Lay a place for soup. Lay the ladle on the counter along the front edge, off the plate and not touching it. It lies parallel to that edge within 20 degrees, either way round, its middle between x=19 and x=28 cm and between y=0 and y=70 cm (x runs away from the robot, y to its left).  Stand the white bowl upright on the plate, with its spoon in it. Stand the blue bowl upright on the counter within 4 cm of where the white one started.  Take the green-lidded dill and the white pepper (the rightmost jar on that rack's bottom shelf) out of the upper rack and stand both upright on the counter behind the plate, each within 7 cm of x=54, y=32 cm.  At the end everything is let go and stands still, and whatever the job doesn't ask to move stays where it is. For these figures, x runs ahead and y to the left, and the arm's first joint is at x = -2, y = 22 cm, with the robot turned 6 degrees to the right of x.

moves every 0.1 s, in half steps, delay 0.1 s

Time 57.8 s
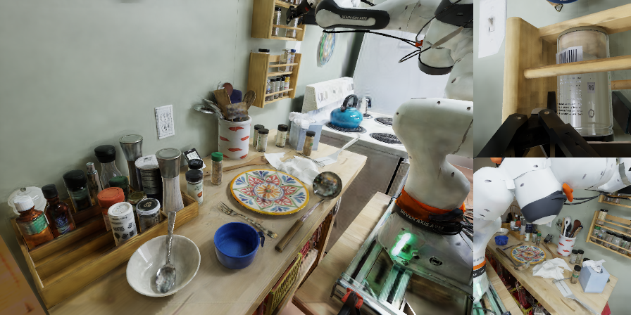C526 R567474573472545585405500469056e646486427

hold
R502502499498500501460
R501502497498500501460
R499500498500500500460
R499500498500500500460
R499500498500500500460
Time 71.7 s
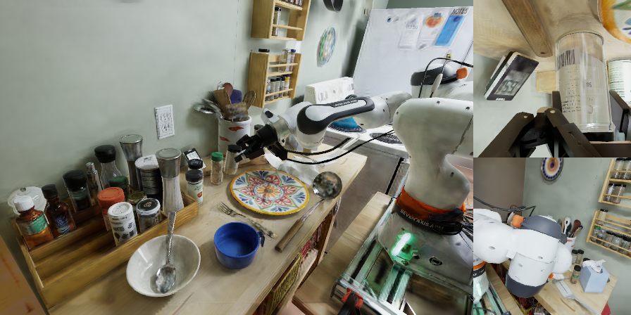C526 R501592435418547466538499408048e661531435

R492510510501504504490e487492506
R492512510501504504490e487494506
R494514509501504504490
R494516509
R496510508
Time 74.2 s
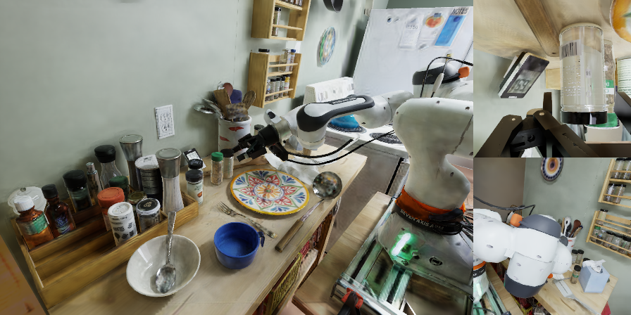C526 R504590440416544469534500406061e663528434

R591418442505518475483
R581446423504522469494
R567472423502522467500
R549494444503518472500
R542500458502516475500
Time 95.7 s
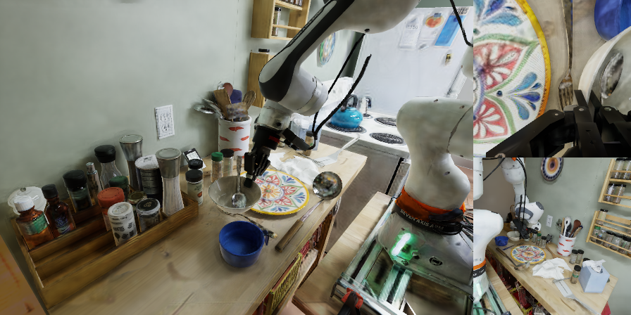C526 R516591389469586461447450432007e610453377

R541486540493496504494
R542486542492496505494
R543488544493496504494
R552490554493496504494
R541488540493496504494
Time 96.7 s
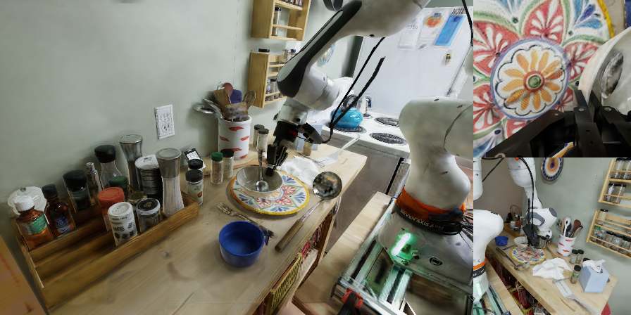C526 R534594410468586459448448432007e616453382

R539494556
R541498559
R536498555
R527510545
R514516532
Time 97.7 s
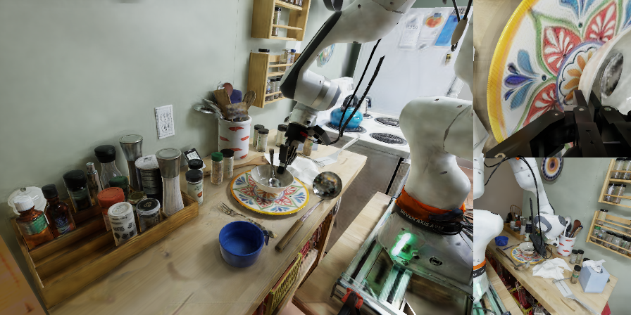C526 R545600422467585458448447433007e600455378

R490510507
R490510507
R493512507
R493506507
R493502507
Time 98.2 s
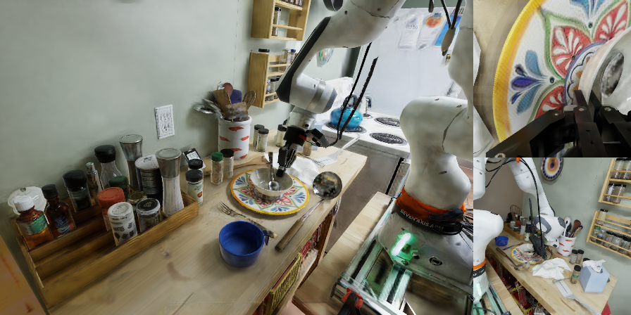C526 R545602422468585458448447432007e593457376

R493500504
R493500504
R493500504
R493500504
R496500505
R498500504
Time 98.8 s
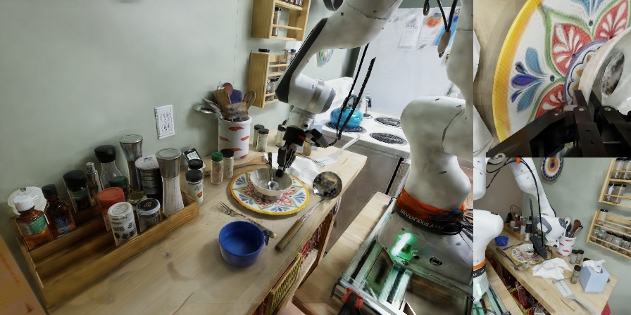C526 R544603423468585458449447433007e591458376

hold
R499500503500500500534
R499498503500500500534
R501500502500500500531
R502500499498500501521
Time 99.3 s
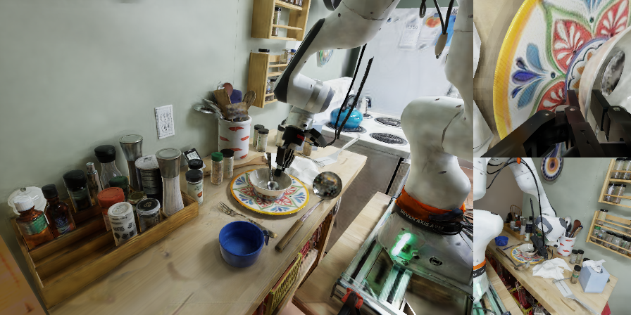C526 R543602424468585458449447432029e590458376

R510478508498500501511
R519454518
R525434517503498493500
R509420511507502496500
R492396498512506497500
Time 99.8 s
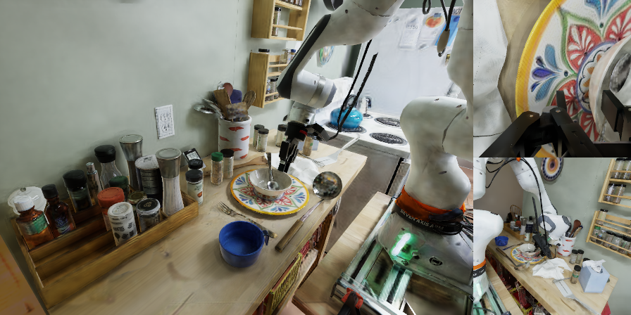C526 R550598429477589460447454428040e600456377

R474374481519508500500e788488534
R469350478528508499500
R474374486524508501500
R482416488518508505500
R497464485508506504500
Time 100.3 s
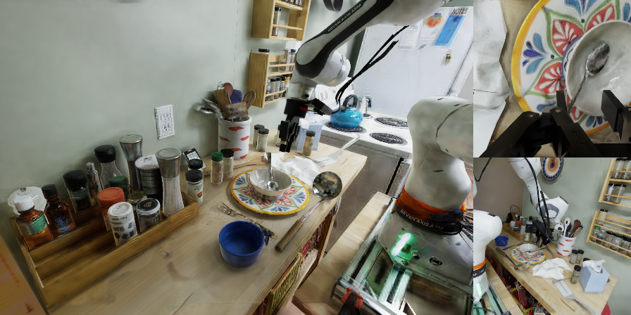C526 R546577429481594472445466424040e632453381

R506494484
R507504486
R503504486
R499500491
R497498495
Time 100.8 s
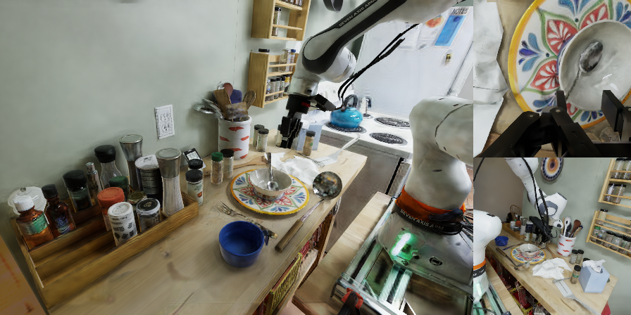C526 R547577428481594473444467424040e638453379

R496496498
R496496498
hold
hold
hold
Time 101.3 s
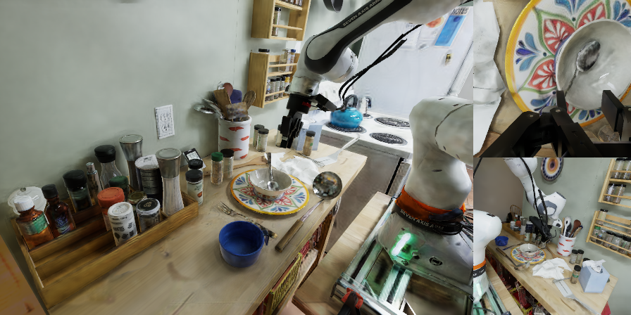C526 R547576427480594473444467425040e640454379

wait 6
R494502499e491498501
R480498487501502494500e484496498
R458494465502504492500e472494494
R432488440504504488500e459490489
R410486413506506484500e446488483
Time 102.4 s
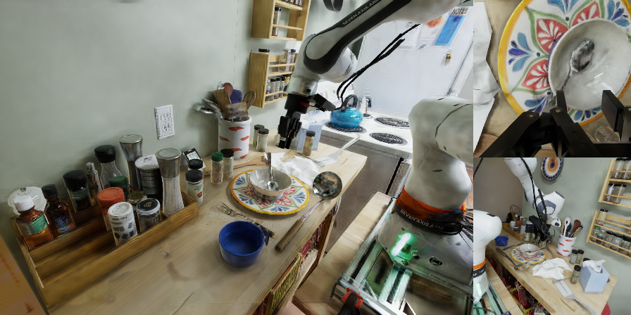C526 R544576424481595474442467425040e639454379

R395486387510506482500e434486476
R391490363510508482500e426486472
R392494343510510482500e423486467
R404502328508510480500e423488462
R419506321508512483500e424490461
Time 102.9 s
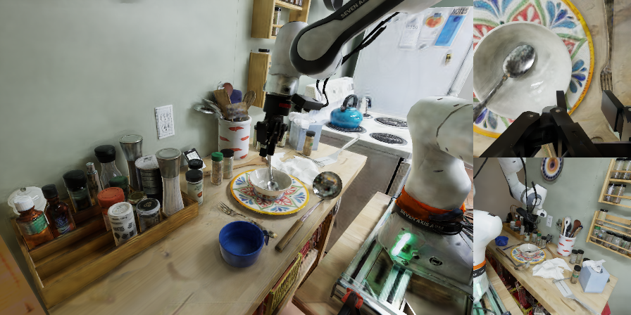C526 R526573399489597480437478425040e631452375

R433512321506510484500e432494461
R450514329506510487500e440496463
R465514348504510488500e448498467
R478514378502508489500e458498473
R486510416500506493500e468500480
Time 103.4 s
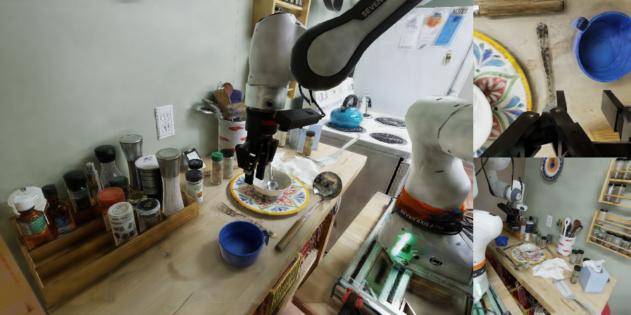C526 R516574366497599487433488427040e622451369

R490508456498506494500e475500488
R492504481498504497500
R493502493496504498500
R494502494
R494502494
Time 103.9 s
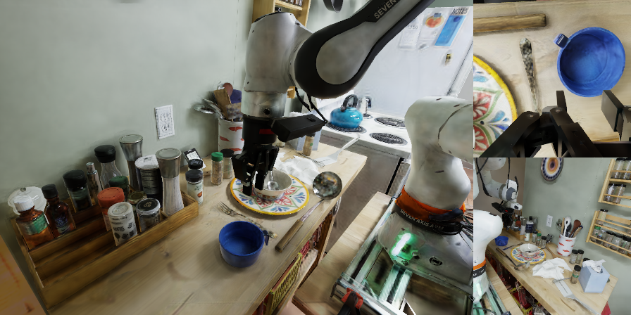C526 R515575359498599488432490428040e620450367

R496502493
R495502496
R498502497
R500502500
hold
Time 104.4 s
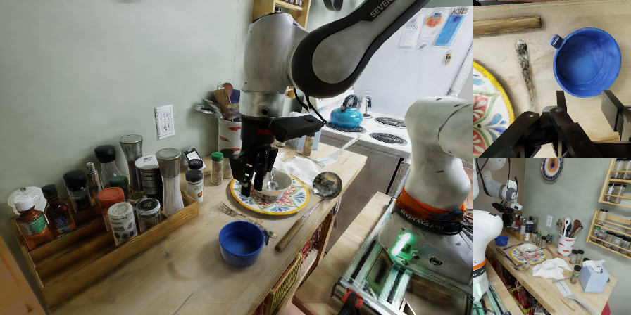C526 R514575358498599487430489429040e619451367

hold
R504498502
R503498501
hold
hold
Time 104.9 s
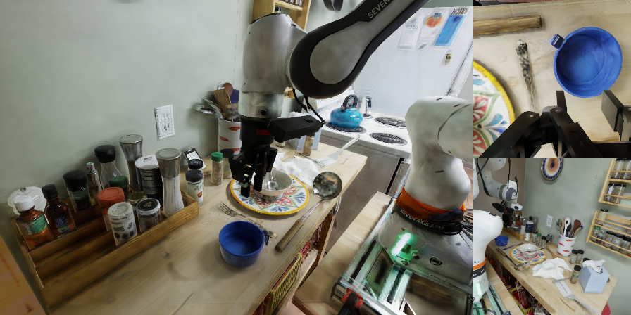C526 R514575358498599487430490429040e618451366

R510522501499498503500
R516546499500500507500
R522568500502500511500
R527584501503500515500
R526588500503500515500
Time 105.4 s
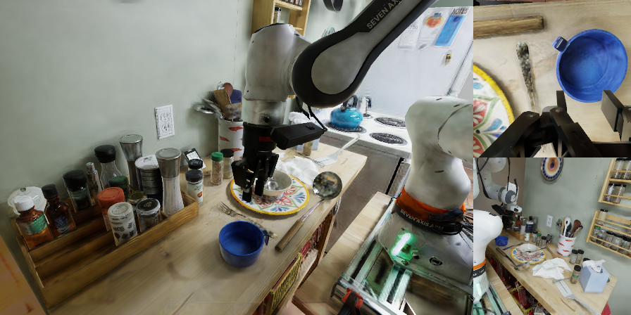C526 R516582358496599487431488429040e616451366

R525586498503500515500
R518578495503500512500
R513570491502500511500
R506550491503500508500
R502544492502500506500
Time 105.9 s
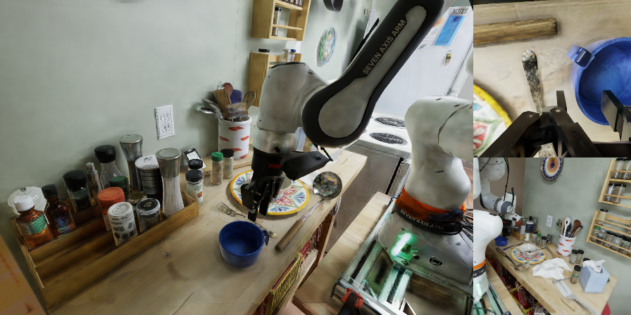C526 R520595358491599488431485429040e610451365

R497538492
R497534492
R497526495
R498524497
R495520496
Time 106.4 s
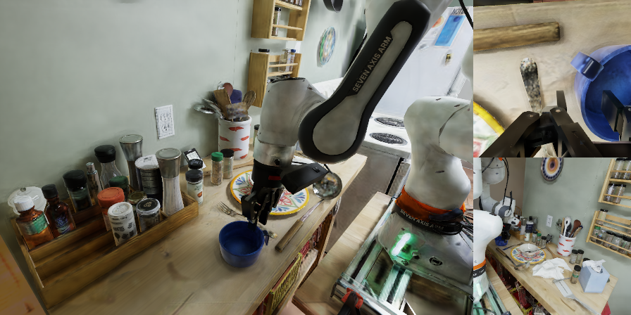C526 R520600358491599487431484429040e604452364

R493522497
R492522496
R491524497
R491518497
R492514498
